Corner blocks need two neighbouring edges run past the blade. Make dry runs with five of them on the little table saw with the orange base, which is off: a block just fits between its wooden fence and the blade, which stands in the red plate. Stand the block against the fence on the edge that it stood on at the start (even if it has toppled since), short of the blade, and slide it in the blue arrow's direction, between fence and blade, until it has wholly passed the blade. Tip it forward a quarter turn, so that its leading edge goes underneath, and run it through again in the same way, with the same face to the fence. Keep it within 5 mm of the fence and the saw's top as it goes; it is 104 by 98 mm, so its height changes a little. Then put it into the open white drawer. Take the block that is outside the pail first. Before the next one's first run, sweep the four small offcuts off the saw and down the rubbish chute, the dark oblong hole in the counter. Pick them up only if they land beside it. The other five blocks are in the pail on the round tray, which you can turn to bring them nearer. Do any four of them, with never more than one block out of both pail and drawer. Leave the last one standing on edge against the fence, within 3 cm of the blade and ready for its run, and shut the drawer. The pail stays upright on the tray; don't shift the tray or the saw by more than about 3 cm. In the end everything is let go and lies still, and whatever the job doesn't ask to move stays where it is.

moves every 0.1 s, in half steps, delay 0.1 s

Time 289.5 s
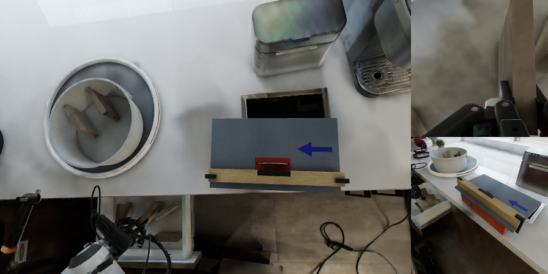C576 R400742217532583546581500442017e428584171

R500512511
R499510508
R497508503
R497504501
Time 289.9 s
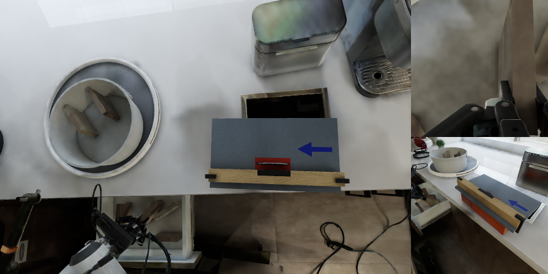C576 R400743218534582546581500441017e428585173

hold
hold
hold
hold
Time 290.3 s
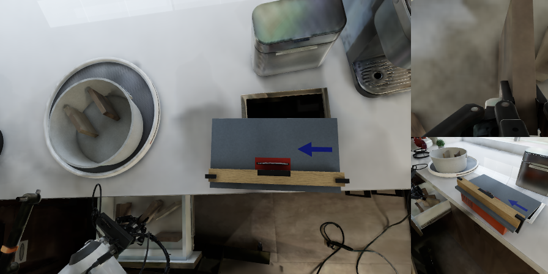C576 R400744218534582546581500441017e427585174

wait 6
R502500501
R502502501
hold
hold
R501502498500500500514
R501502498500500500511
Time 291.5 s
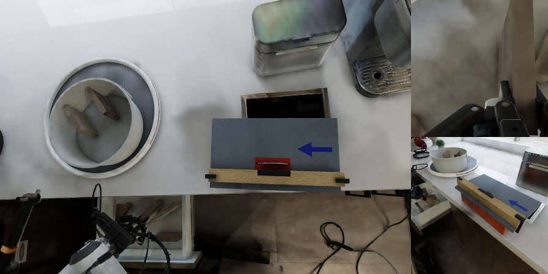C576 R400744218534582546581500441017e427585174

R501502498500500500511
hold
hold
hold
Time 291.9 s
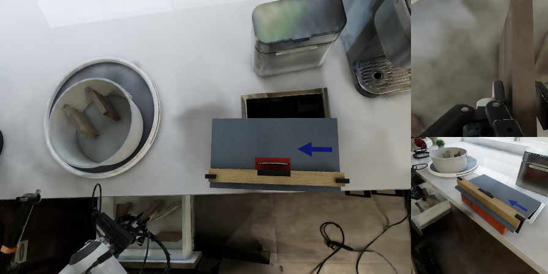C576 R400744218534582546581500441028e427585173

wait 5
R499482497
R498462499
R499428497500502500500
R499398497497504501500
R499362497498512506500
R502334501501518509500
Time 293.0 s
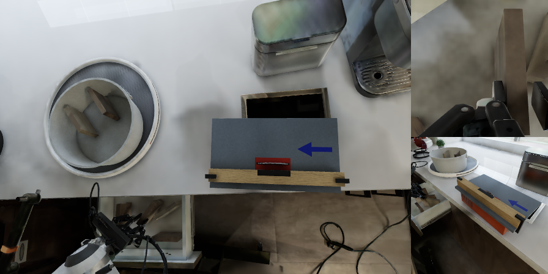C576 R400735218537583542577499436028e429581162

R503324514501526513500
R500322526501532518500
R497342540498536521500
R497364551494538521500
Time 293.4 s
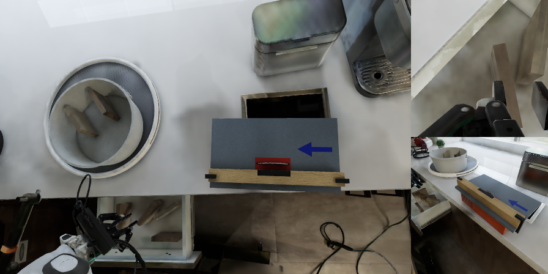C576 R399711221538586535563504422028e434576138

R491388559487540521500
R484406567482542523500
R478416571478544523500
R475422574478544523500
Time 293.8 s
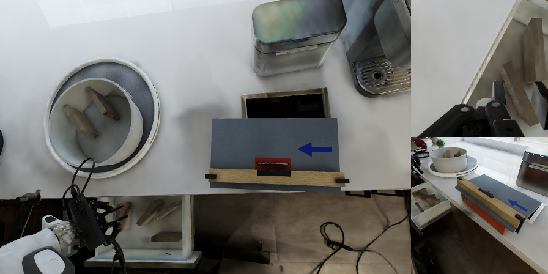C576 R400697228536590525545507411028e437576131

R470428579478544523500
R468432584477544525500
R466438590477544525500
R466442596480546524500
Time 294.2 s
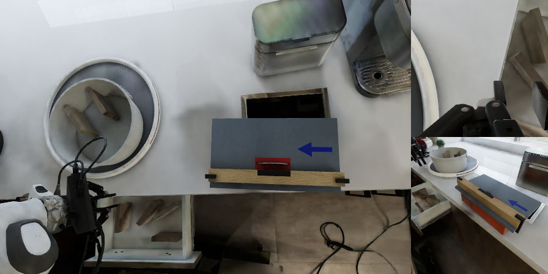C576 R397683239529595509518503402028e437576140

R464450600482548523500
R461458601485550522500
R465472581489538517500
R465478583489536517506
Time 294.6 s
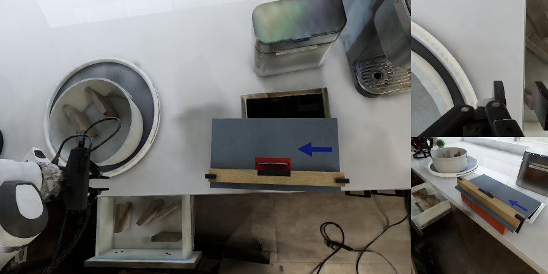C576 R395676252521598498495499400028e435577151

R465480587491540516506
R469482578492534514505
R469484587494536515500
R467488592495538513500
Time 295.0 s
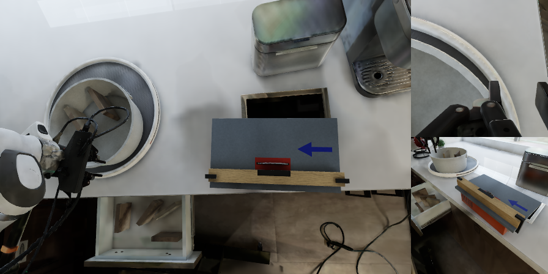C576 R392674262516599494477498403034e434580162

R469492587495536513500
R469498593497536512508
R469502599497538512508
R470504596498536510506
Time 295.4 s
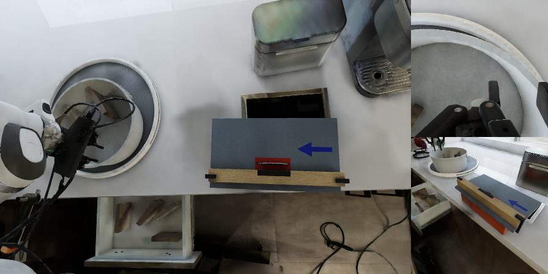C576 R389673274511599493459498409043e433584172

R468508601501536509504
R468512606501538509500
R470512602501536507500
R470514607502536505506
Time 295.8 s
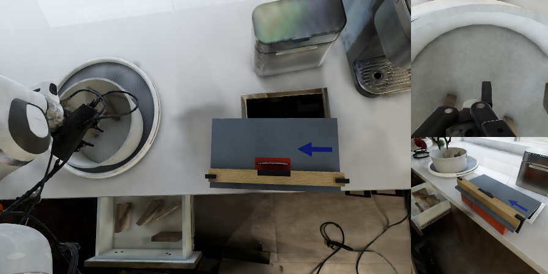C576 R386675285508599493444499417047e431589182

R471514605502536505506
R474512597503532503500
R480510582501524503500
R484506571501520503500
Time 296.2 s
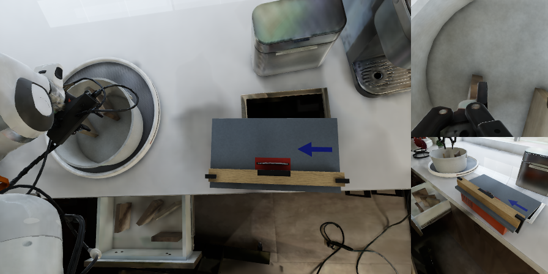C576 R383677298505600494429499429053e428598192

R487504564501518503500
R492502557502516501500
R494502552502512501500
R495502545502510501500
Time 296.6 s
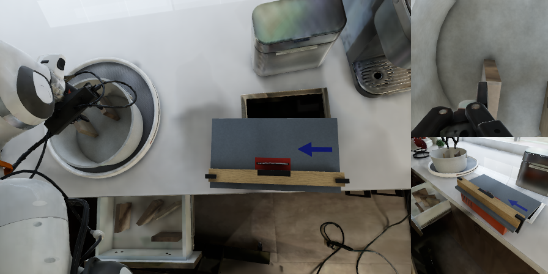C576 R381678304504600495424500435053e426604197

R494502541501508503500
R498502538501508503500
R498502536501508503500
R499502534502508501500
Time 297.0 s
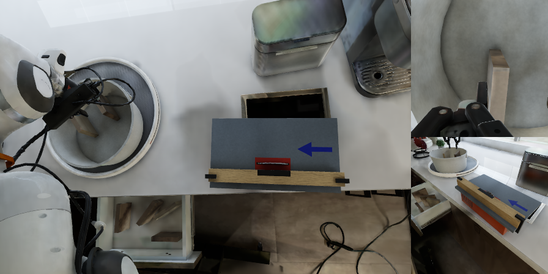C576 R380679307504600495421500439053e424608200

R500502528
R502500522
R503500519
R505498515
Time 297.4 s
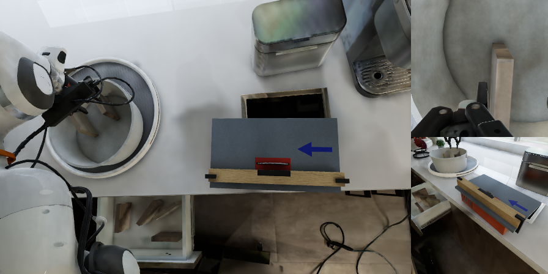C576 R379679309504600496419501441053e424610202

R506498513
R506500513
R504500510
R501502509
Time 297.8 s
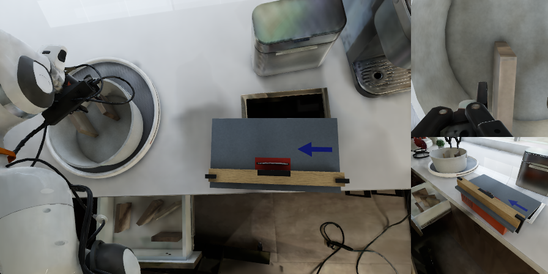C576 R380679311504600496419501442053e423612203

R500502504
hold
hold
hold
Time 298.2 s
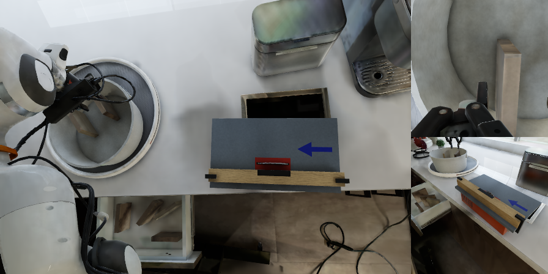C576 R380679311504600496419501442053e423613203

hold
hold
hold
R501516498
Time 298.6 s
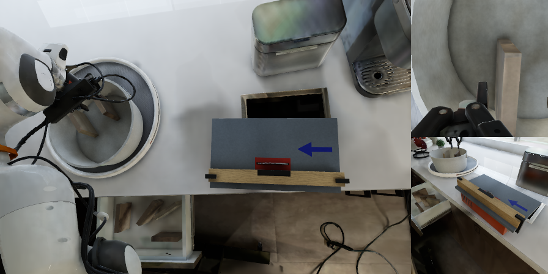C576 R380679312504600496419501441053e423613203

R499532497
R499548497
R499560497
R497562501
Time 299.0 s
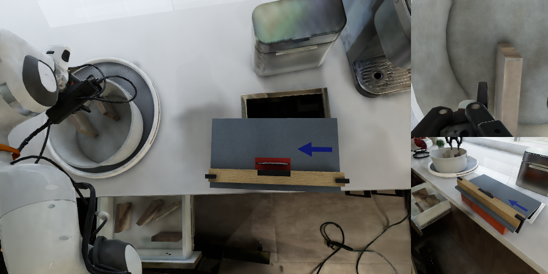C576 R380682311504600495419501441053e423613204

R497556501
R499542502
R500534500
R500528500
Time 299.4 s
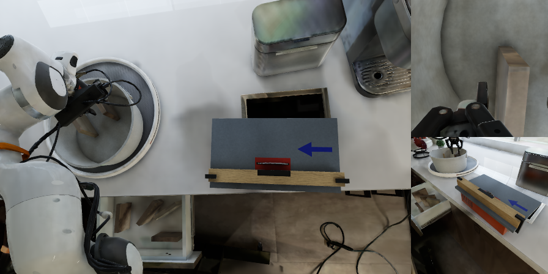C576 R380690311505600494420500440053e423614204

R500526500
R500526500
R500522500
R501522503
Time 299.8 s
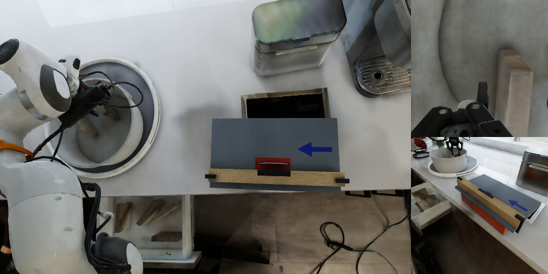C576 R380693311505600495420501440053e423614204

R501522503
R501520503
R499516502
R499512502
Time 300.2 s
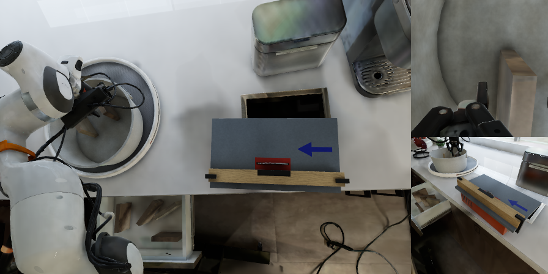C576 R380695311505600494420500440053e423615205

R499510502
R499508502
R500506500501502503460
R500502496501502503460
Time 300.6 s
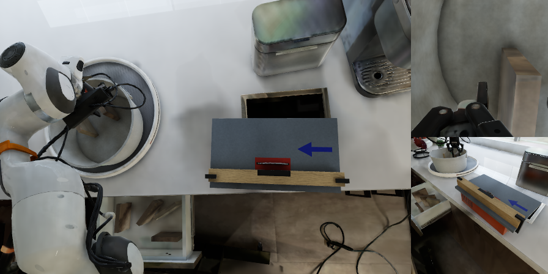C576 R380697312504600496420501440050e423615205

R500498496499502502460
R498494495499500502460
R498492495500500500469
R498494495500500500478
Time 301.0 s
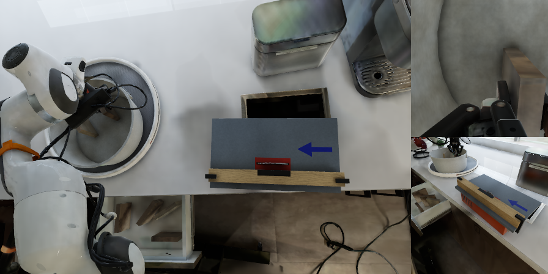C576 R380697312503600496420500440020e424614205

R500496496500502500483
R501498498500502500483
R502498501500502500483
hold
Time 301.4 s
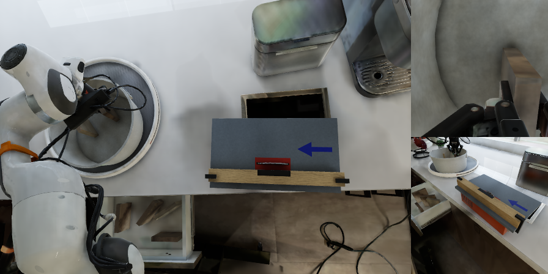C576 R380696311503600496420500441017e424613204

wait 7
R502482501
R507462499
R519428490
R531400482
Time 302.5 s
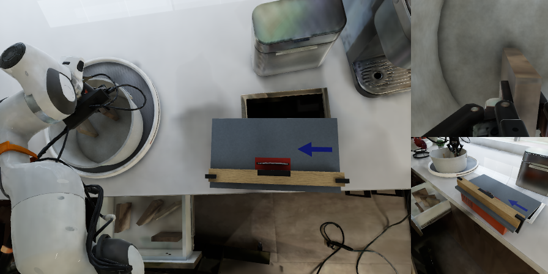C576 R380694311503600497419500441017e425612203

R545378469
R553368459
R557372454496496500490
R560382449494494500490
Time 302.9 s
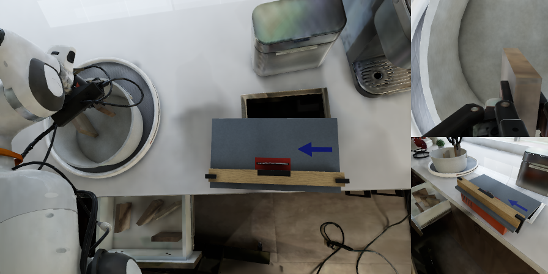C576 R387674309504600498418502443017e428605198

R566410449494490500490
R573434452493486501490
R554468462493488501490
R562488463493486501490
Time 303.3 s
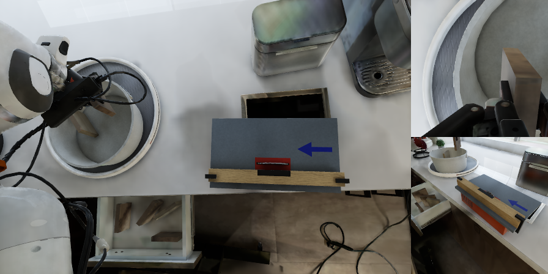C576 R396661305504600498419502442017e431598193

R571502462493482501490
R575506463496480500490
R584504467497480501490
R588502469499480502490
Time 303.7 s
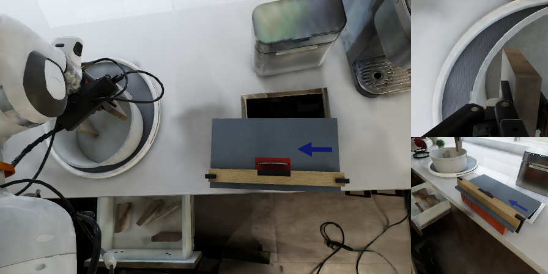C576 R408660301505600496423502437017e436593188

R591500468500478504490
R571500473500482504490
R574502472501482503490
R578502473501480503490
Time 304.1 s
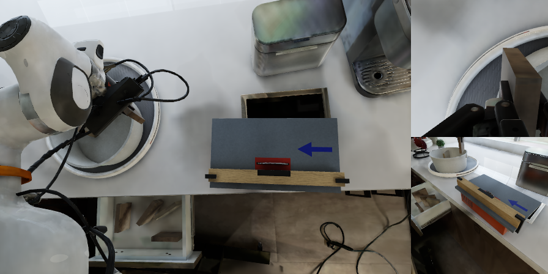C576 R420660298505600496427501432017e440589183

R585502472501478503490
R572502477501482503490
R574500478501482503490
R576500477501480503490
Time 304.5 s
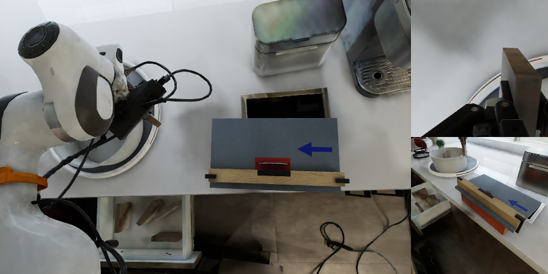C576 R432661295506600496431501427017e443586179

R585500476500480504490
R570500481502482505490
R573500480502482505490
R575500481503480503490
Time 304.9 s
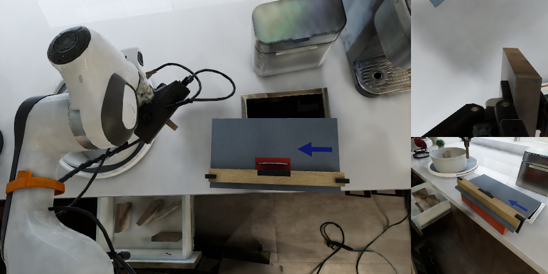C576 R444661292506600496436501423017e445584175

R583500477503478503490
R568500482503482503490
R570500481503482503490
R574500482503480503490
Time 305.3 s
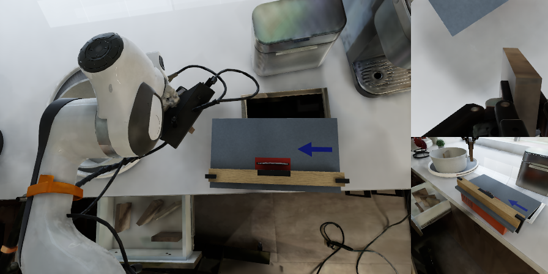C576 R456662289506600497442501419017e447583172

R583500482503478503490
R569498485503482503490
R571500483503482503490
R573500484503480503490
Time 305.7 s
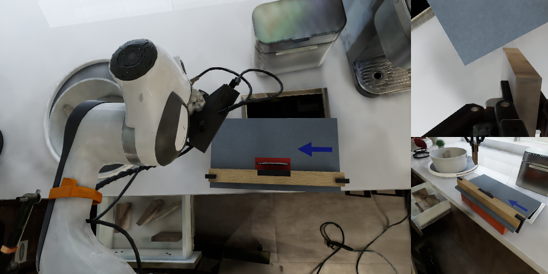C576 R468662286507600497447501415017e449582169

R580502483503478503490
R568500486502482505490
R571500485502482505490
R574500487503480503490
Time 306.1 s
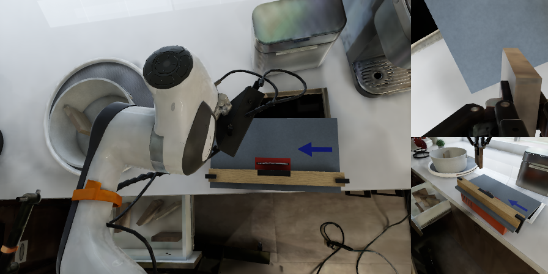C576 R481663282506600498454501411017e451581168

R583502486503478503490
R567502488503482503490
R569502489503482503490
R574502489503480503490
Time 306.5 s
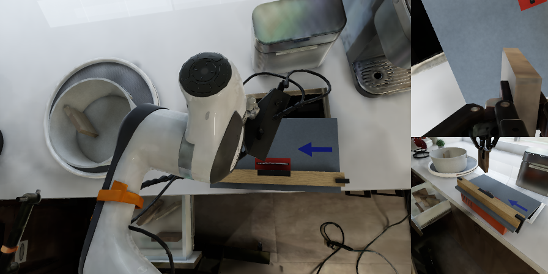C576 R493664279506600498460501409017e453581167

R582504488503478503490
R569504493503482503490
R573506495503482503490
R577508496503480503490
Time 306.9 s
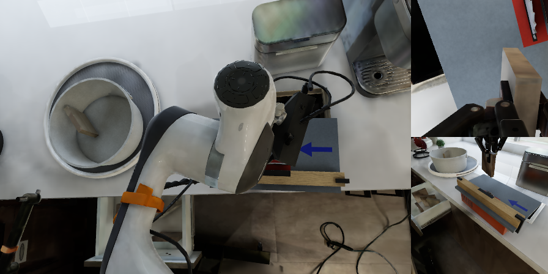C576 R504664276506600498466501406017e455581167

R588510497503478503490
R575508500503482503490
R579506502503482503490
R582504505504480501490
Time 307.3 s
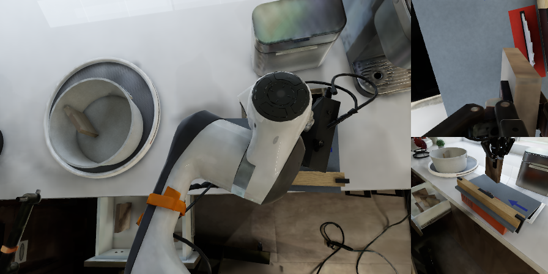C576 R515665272506600499471501404017e458582167

R592504507504478501490
R578504510504482501490
R582504509503482503490
R587504509501480503490
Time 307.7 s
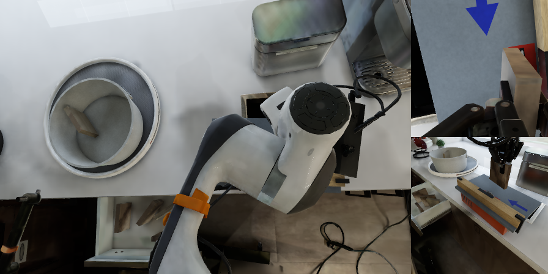C576 R527666269506600500478501402017e461583168

R597504507501478503490
R582504509501482503490
R585506508501482503490
R588508507501480503490
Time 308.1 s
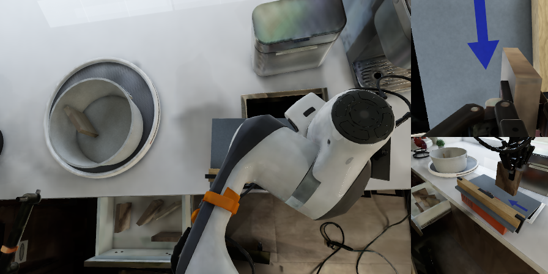C576 R539667266506600500485501401017e465585170

R586508507501480503490
R578520505501482503490
R569532506501484503490
R548548509499486502490
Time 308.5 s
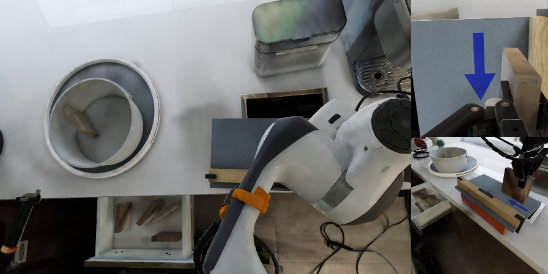C576 R550669264506600501491501400017e469587172

R534554512499488502490
R522548515499490502490
R513536505502492501490
R510526497502492501490
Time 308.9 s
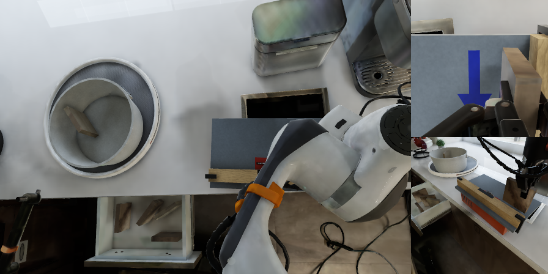C576 R553676263505600499493500400017e471589174

R506518490502492501490
R505512487502492501490
R504506491502492501490
R500502489502494501490
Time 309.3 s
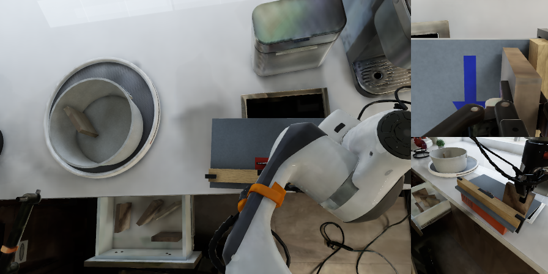C576 R553680262505600499494499400017e472589174

R496500488502494501490
R495500485504494500490
R495500485504494500490
R496498488502494501490
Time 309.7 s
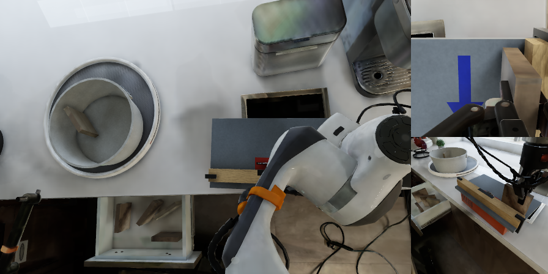C576 R553681260505600499493500400017e471589173

R499496491502492501490
R501496496502492501490
R503496499502492501490
R503496499502494501490
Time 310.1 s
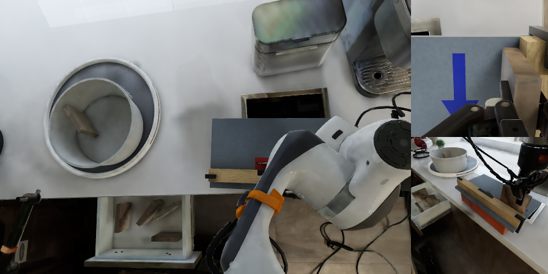C576 R552681259505600499494499400017e471588172

R503496499502494501490
hold
hold
hold
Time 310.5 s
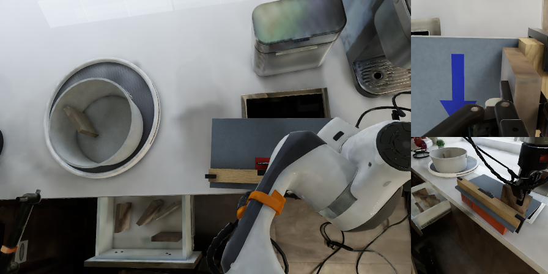C576 R553680259505600499496500400017e471588172

hold
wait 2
R493502501
R487504499
R484504498
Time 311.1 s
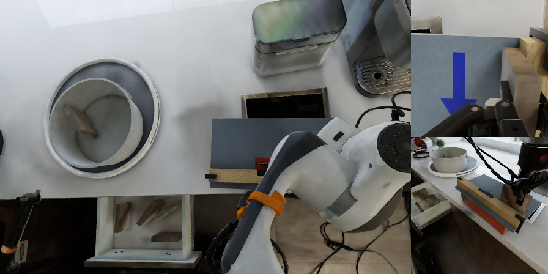C576 R552681259505600500497500400017e470588172

R482504497502502501490
R484502496
R489500496
R493500497
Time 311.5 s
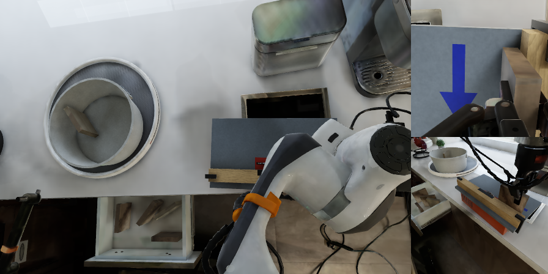C576 R550681259504600501497501400017e470587171

R496500499
hold
hold
R493500501
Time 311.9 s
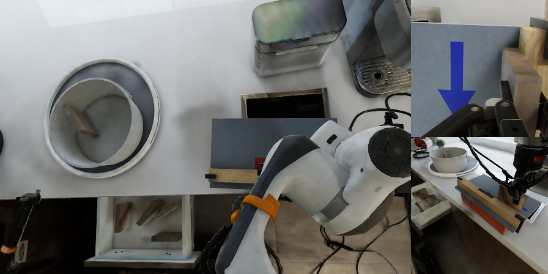C576 R550681258504600501497501400017e469587171

R488498502
R489498500
R492498499
R496498500
hold
